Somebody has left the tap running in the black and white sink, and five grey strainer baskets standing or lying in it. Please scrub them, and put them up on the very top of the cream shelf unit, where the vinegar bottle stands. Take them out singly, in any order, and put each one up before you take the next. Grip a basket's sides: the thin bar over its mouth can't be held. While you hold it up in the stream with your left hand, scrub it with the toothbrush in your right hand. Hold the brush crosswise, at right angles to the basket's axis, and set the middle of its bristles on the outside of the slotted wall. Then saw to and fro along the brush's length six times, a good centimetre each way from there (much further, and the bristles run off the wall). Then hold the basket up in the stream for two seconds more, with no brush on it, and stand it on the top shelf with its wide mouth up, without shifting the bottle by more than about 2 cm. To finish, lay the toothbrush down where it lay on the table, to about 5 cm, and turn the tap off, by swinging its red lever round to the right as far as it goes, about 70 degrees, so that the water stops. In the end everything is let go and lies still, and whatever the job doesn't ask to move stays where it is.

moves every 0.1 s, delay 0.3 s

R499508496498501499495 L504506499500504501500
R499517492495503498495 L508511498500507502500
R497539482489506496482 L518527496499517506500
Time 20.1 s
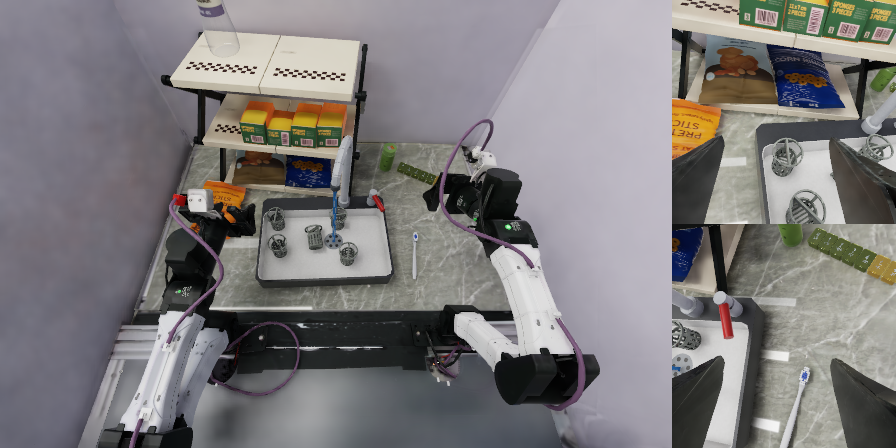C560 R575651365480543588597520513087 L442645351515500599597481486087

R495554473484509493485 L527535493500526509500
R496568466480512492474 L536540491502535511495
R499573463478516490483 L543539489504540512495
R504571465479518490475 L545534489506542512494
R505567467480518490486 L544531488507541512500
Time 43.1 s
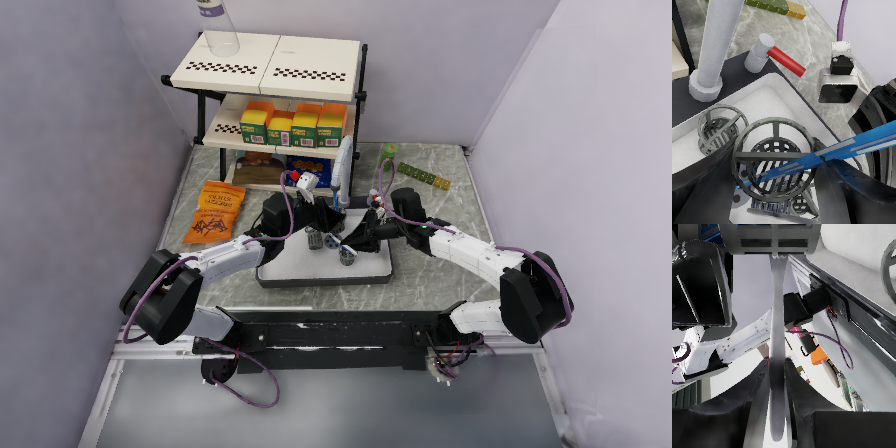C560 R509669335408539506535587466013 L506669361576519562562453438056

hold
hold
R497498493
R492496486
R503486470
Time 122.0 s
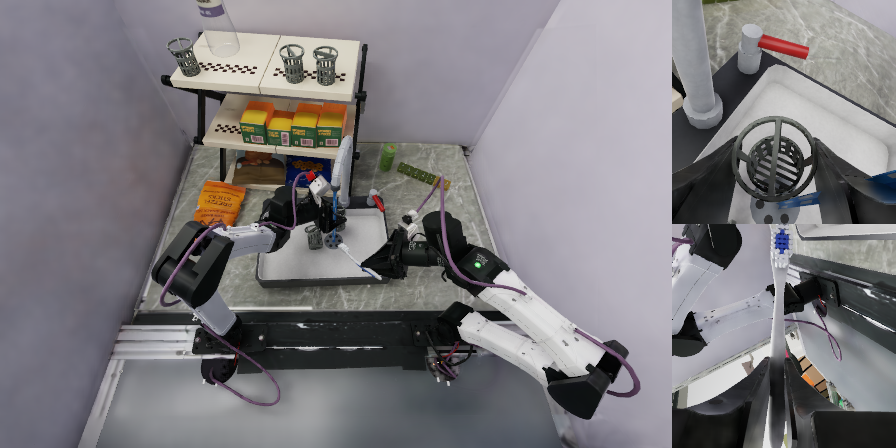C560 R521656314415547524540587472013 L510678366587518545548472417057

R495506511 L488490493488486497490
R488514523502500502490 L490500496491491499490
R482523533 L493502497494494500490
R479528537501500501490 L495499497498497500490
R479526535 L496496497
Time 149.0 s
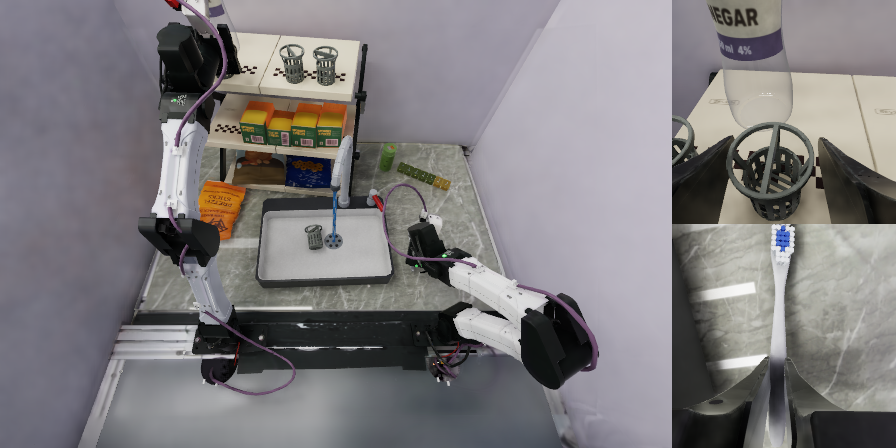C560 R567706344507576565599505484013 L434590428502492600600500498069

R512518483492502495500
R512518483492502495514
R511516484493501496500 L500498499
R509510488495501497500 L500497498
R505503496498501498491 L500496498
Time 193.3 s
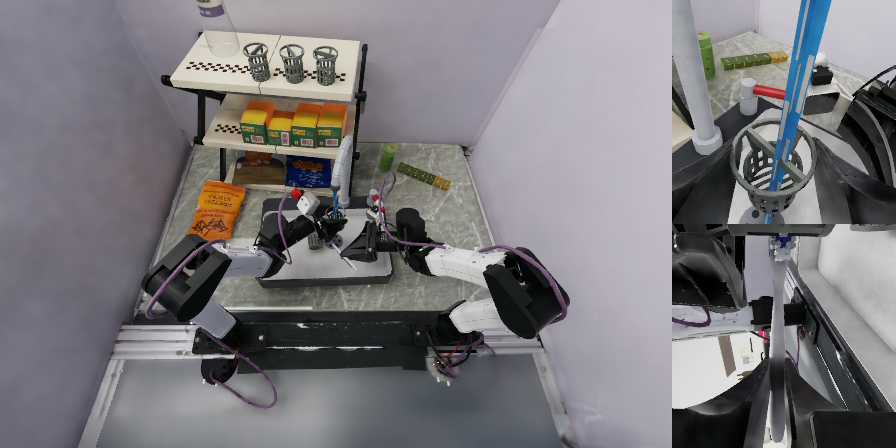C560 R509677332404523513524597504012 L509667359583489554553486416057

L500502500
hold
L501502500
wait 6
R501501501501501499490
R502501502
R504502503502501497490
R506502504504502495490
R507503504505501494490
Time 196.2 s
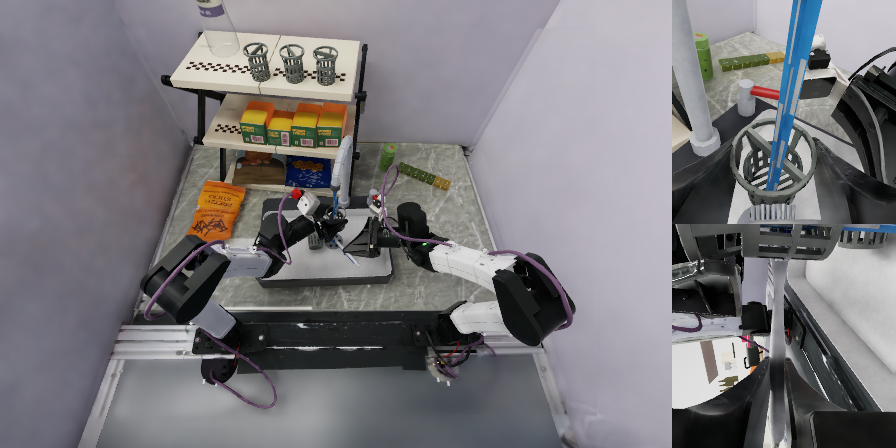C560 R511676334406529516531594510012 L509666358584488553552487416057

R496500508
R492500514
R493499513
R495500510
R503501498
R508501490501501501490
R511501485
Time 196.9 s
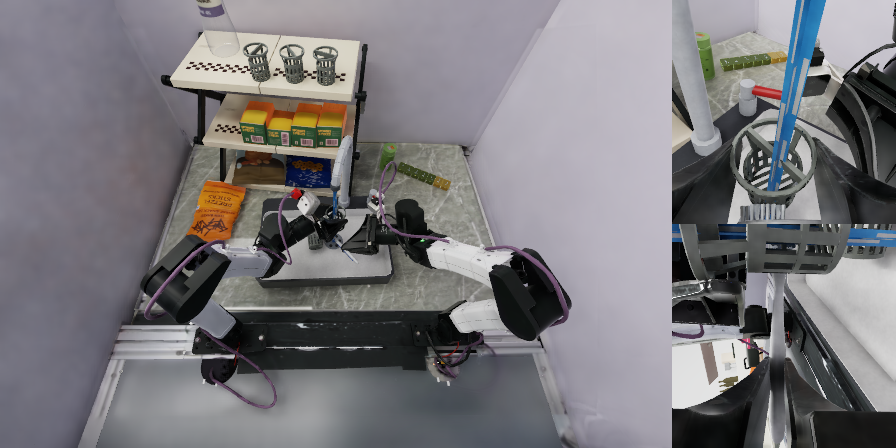C560 R510676336406529516531594510012 L509666358583489554552487416057

R513503481502501501490
R508505488
R503508494
R496510505497500499490
R491510512496500499490
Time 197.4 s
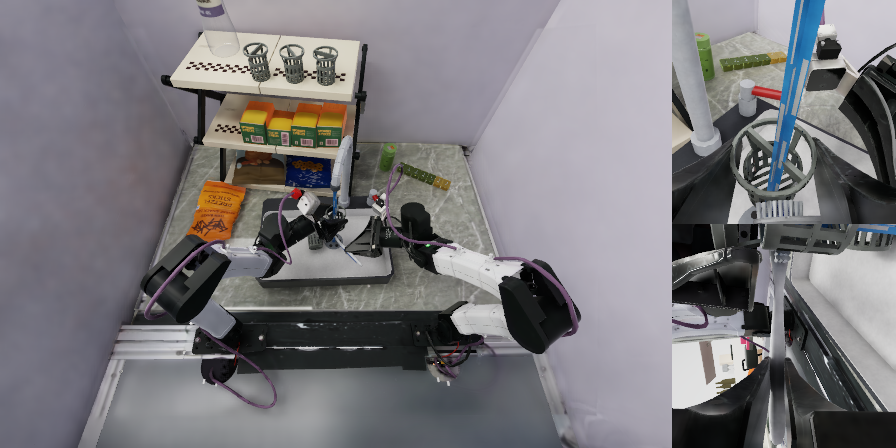C560 R512674333406527519530594513012 L509666358584489554552487416057

R488509516496500498490
R487505517497500499490
R493501508
R498501499
R505502489500500501490
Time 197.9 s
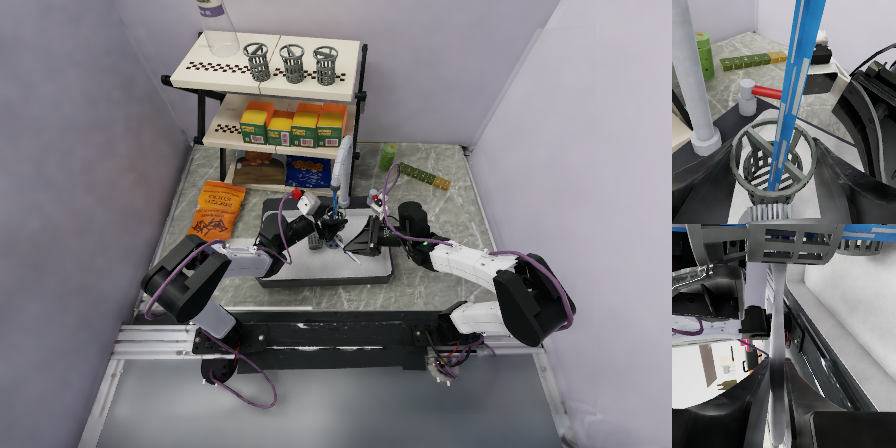C560 R511676336406529518531594511012 L509666358584489554552487416057

R509502482
R511502479501500501490
R510504481
R503507491
R498510499496499499490
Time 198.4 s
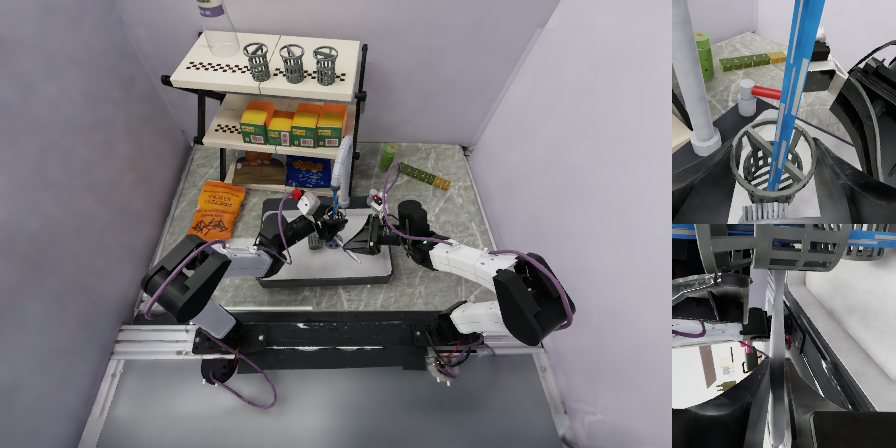C560 R511675336406528519531594512012 L509666358584489554552487416057

R492511508495498499490
R488510514495498499490
R487505514496498499490
R490501510
R497500499
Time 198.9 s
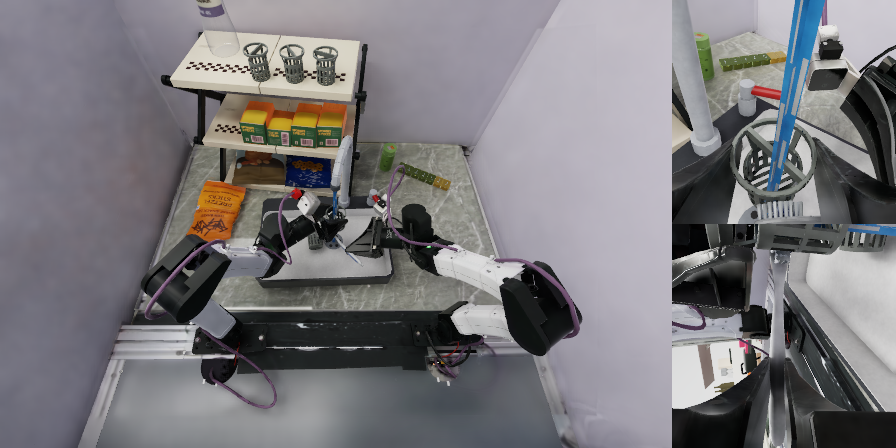C560 R512675334406528520531594513012 L509666358584489554552487416057

R503501491500499501490
R507501483501499502490
R512502477
R510503480
R506504486
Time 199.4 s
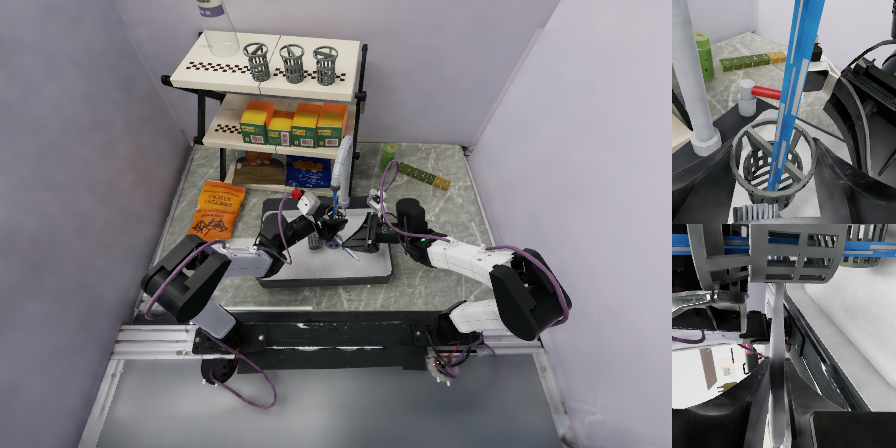C560 R510676338406529519532594511012 L509666358584489554552487416057

R498507497497498500490
R493509504496498499490
R489509510496498499490
R486506515496498499490
R489502510
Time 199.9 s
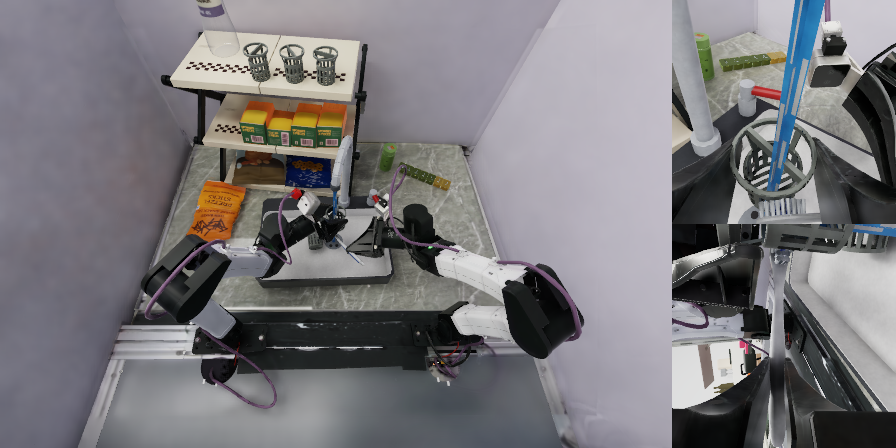C560 R513674334406528521531594513012 L509666358584488554552487416057

R493501504
R501502493
R506502485500499501490
R509502480501499502490
R512503476
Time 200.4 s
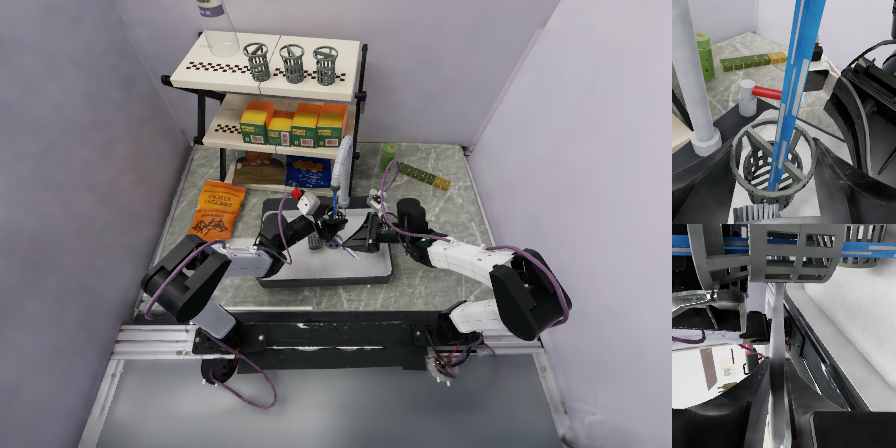C560 R510676338406529519532594510012 L509666358584488554552487416057

R507505484
R501506492
R494508502497498500490
R489508509496498499490
R486507513496498499490
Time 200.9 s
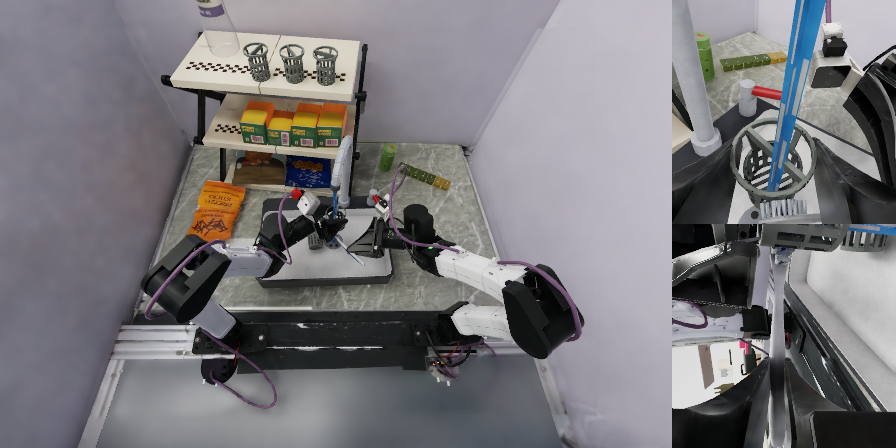C560 R513674334406527521530594513012 L509666358584488554552487416057

R486502514497498500490
R492501505
R497501497
R503501487500499501490
R508501480
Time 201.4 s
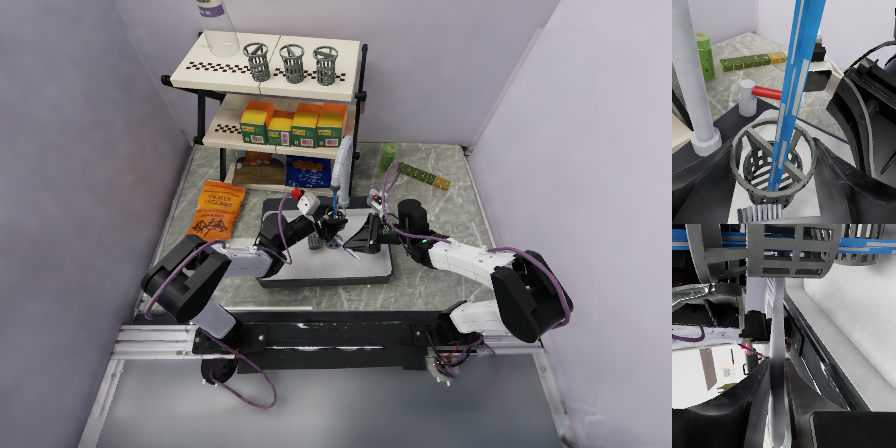C560 R511676338406529520532594510012 L509666358584488554552487416057

R510502477501499501490
R510504479
R503508489497498500490
R497512497495498499490
R491513505494498498490
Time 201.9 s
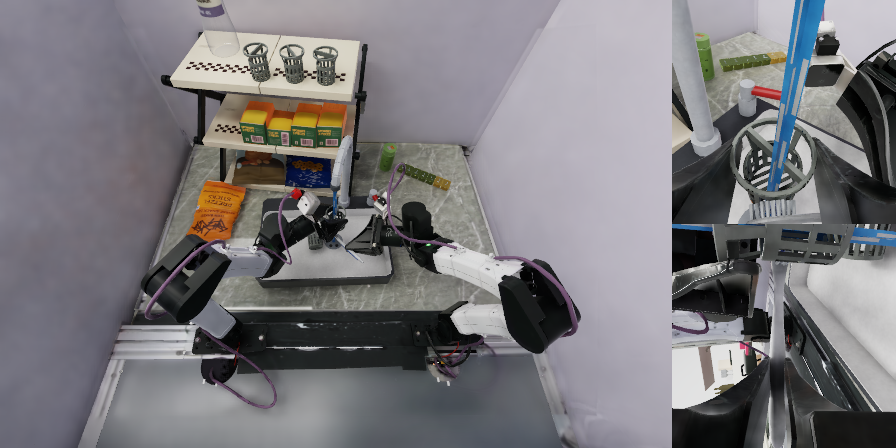C560 R512674336406527521531594513012 L509666358584488554552487416057

R487511512494498498490
R487504512497497500490
R489501509498497500490
R496501497
R502501489500498501490
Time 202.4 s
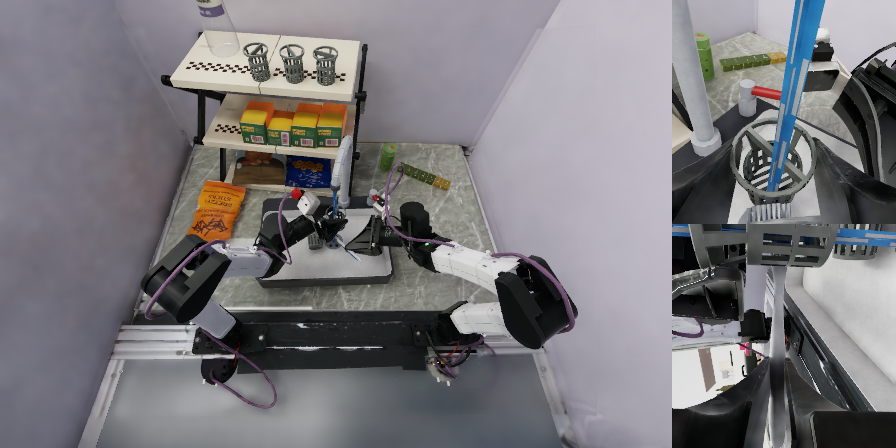C560 R512676337407529521532594511012 L509666358584488554552487416057

R507502482
R511503475501499502490
R510504478
R506506484
R497506497497498500490
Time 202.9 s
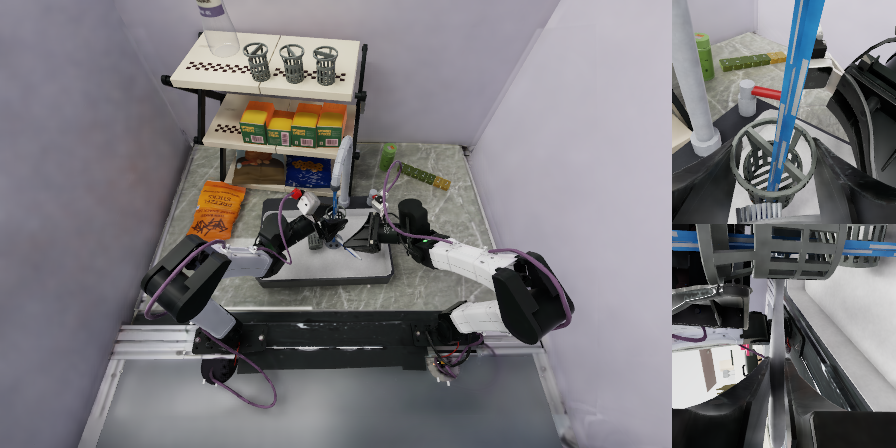C560 R512675337406529521531594511012 L509666358584488554552487416057

R492508504496497499490
R489508501496496499490
R486506497497494500490
R486503490498493500490
R485503488498493501490
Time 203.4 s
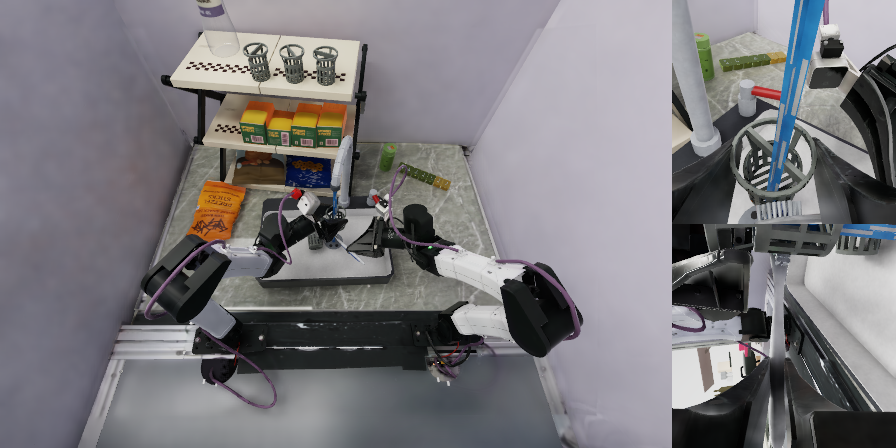C560 R513675335407528522531594512012 L509666358584488554552487416057

R487502488498493501490
R490502489498494501490
R492501492499495501490
R493500492499495501490
R493500492499495501490
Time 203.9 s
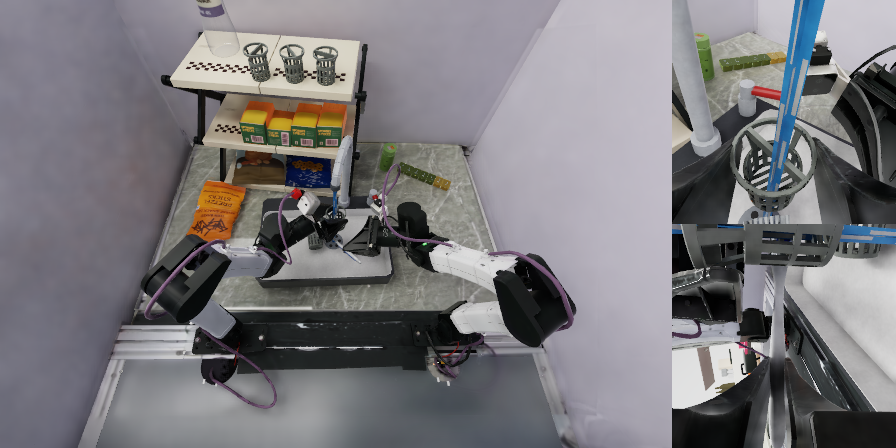C560 R511676336407530520532594511012 L509666358584488554552487416057

R493501491499495501490
R494501492499496501490
R496500494499496501490
R498498496
R499498498
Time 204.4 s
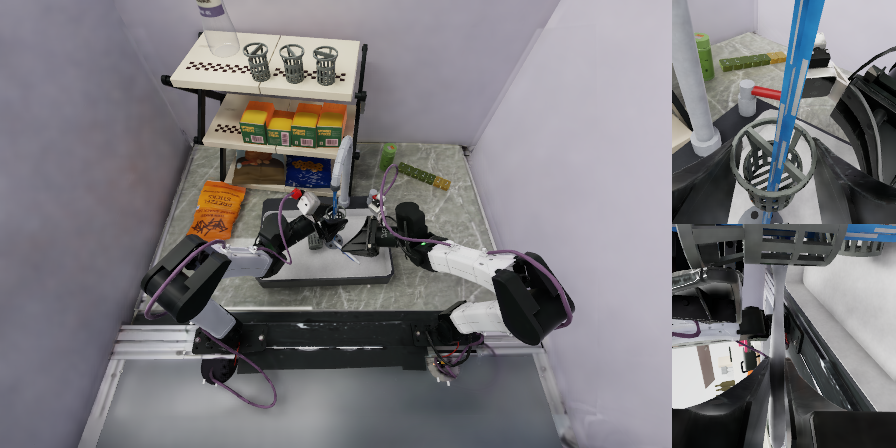C560 R510677335406530518532594511012 L509666358584488554552487416057

R500498499
hold
hold
hold
hold
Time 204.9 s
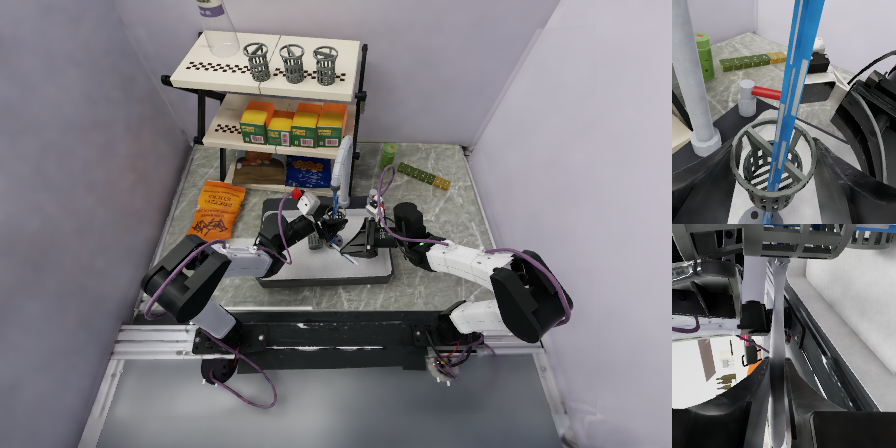C560 R509677334406529515531594512012 L509666358584488554552487416057

hold
R501501501501503500490
R502501502501505500490
R504501504503509500490
R506502504504512500490
R507503502504513500490
R507504502504513500490
R506504503503511500490
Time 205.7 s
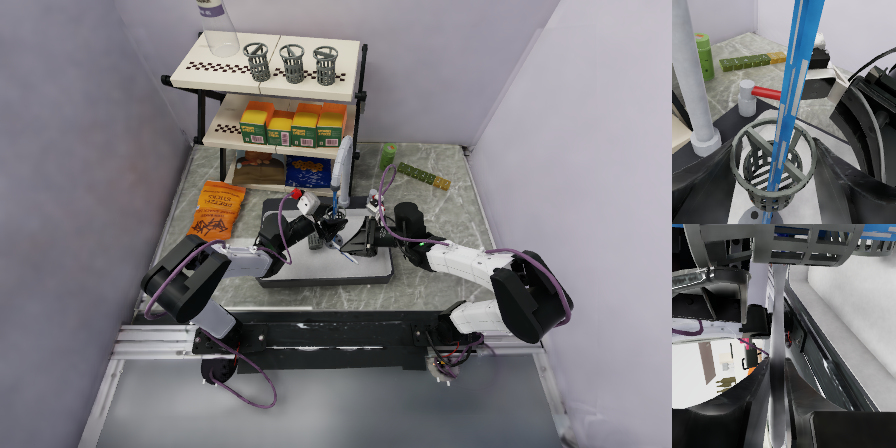C560 R509676335406528518531594512012 L509666358584488554552487416057

R505505503502510500490
R504505502501507500490
R504505500501505500490
R504505499500504499490
R504505498
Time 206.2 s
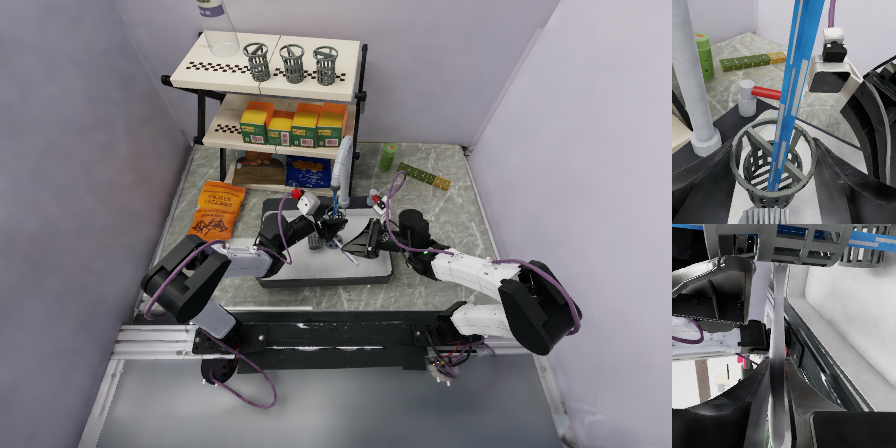C560 R510675335408526529531594513012 L509666358584488554552487416057

R503504498
R502504499
R502504501
R501503501
R501502501
